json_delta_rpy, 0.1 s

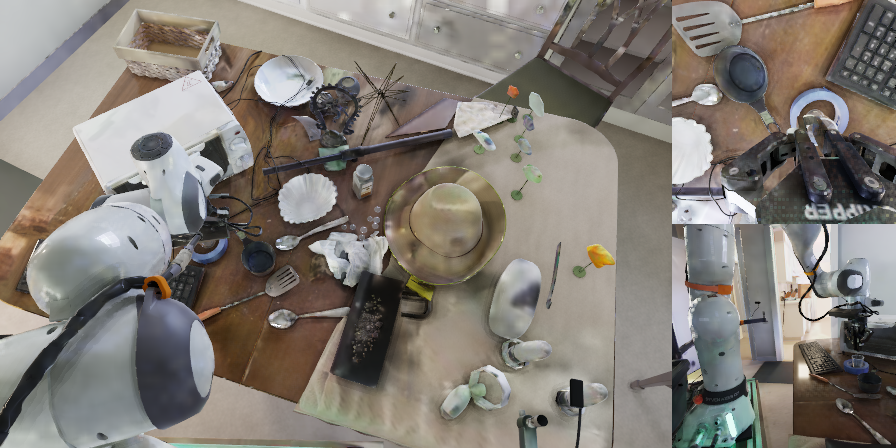R 520 115 125, 2 -2 -100, -21 98 -2, 16. Camera 82 -193 1038, 46 1 -89, 3 -100 0

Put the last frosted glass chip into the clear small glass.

{"arm": {"position": {"x": 2.2, "y": 3.9, "z": -3.6}, "rotation": {"roll": 0.0, "pitch": 0.0, "yaw": -0.1}, "grip": 0.01}}
